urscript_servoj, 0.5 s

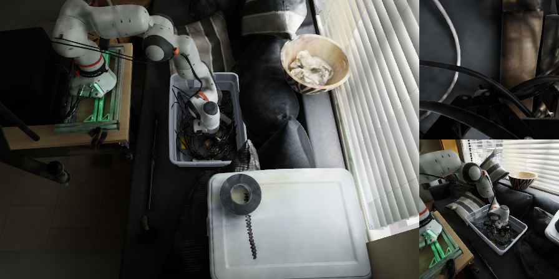R joints -4 81 -11 -89 48 165 82, 515 -185 -305, 1 1 -100, 71 -70 0, 54. Camera 472 -909 1149, 2 45 -89, 100 -6 0
servoj([-0.0670, 1.4178, -0.1922, -1.5557, 0.8458, 2.8854, 1.4236])
rq_move(96)

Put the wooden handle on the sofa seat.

servoj([-0.0645, 1.4079, -0.1917, -1.5707, 0.8404, 2.8889, 1.4224])
rq_move(244)
